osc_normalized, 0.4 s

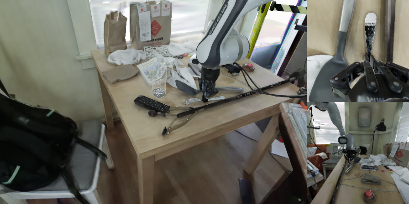R 406 -267 14, -4 4 -100, -53 85 5, 11. Camera 476 466 557, 18 -75 -63, -97 -25 2

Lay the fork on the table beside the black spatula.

[0.003, 0.002, -0.001, -0.002, -0.005, -0.001, 1.00]
